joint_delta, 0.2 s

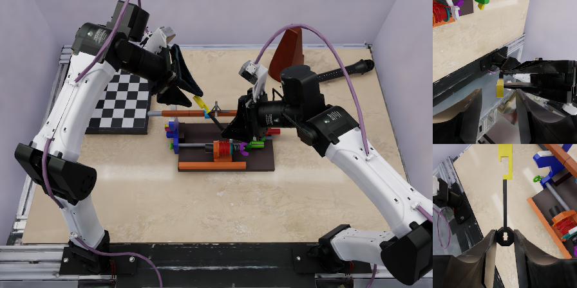R joints 31 71 69 -28 -39 8, 238 -35 282, 26 88 -40, 78 -43 -45, 20. L joints -22 106 124 -79 41 -40, 302 49 323, 10 -74 -67, 9 -66 74, 38. Camera -165 -13 957, 48 1 -88, 0 -100 -1

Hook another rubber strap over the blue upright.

R500500500500500500488 L491487478534493485500
